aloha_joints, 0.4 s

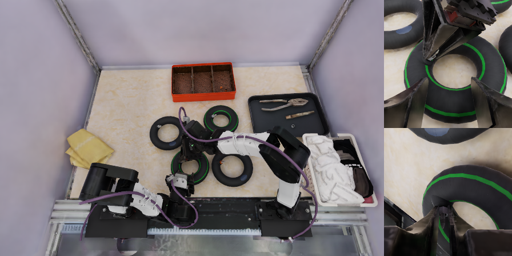R joints 56 106 64 -11 -9 46, 201 89 59, 18 59 -79, 26 -80 -54, 12. L joints -99 93 18 19 -84 -56, 135 77 62, 97 -20 -10, -21 -98 1, 56. Camera -160 10 979, 48 4 -88, 1 -100 -4
[-1.725, 1.623, 0.316, 0.327, -1.460, -0.973, 0.67, 0.983, 1.854, 1.116, -0.185, -0.157, 0.806, 0.14]

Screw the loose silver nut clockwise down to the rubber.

[-1.727, 1.659, 0.308, 0.278, -1.329, -0.981, 0.66, 0.948, 1.858, 1.047, -0.115, -0.212, 1.285, 0.00]
